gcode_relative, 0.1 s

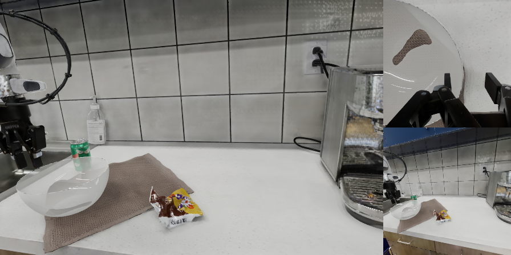R 437 188 114, -1 -11 -99, 4 99 -11, 48. Camera -10 -343 333, 94 22 -26, 21 -98 -6

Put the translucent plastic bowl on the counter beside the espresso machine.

G91 G1 X-0.3 Y-0.8 Z-3.0 A0.0 B0.0 C0.0 S48.9
